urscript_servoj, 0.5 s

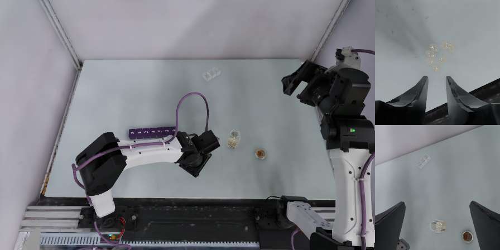R joints -3 57 78 -40 -6 21, 303 -293 382, 95 5 -32, -8 -92 -37, 85. L joints -62 102 66 -40 -7 -24, 167 9 45, 23 -17 -96, -59 -80 0, 23. Camera -177 14 963, 51 2 -86, 1 -100 -1
servoj([-0.0551, 0.9978, 1.3686, -0.7022, -0.1109, 0.3669]) # right
rq_move(0) # right
servoj([-1.0757, 1.7758, 1.1518, -0.6915, -0.1251, -0.4230]) # left
rq_move(186) # left

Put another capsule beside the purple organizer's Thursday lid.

servoj([-1.0816, 1.7795, 1.1445, -0.6811, -0.1428, -0.4277]) # left
